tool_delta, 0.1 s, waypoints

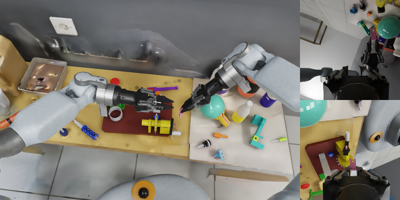R 125 818 385, -70 65 -31, -1 -44 -90, 16. L 69 714 355, 99 9 -13, 9 35 93, 28. Camera 991, 0 89 46, 100 0 0

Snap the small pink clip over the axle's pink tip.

R519487523502503503484 L500501500500499499501
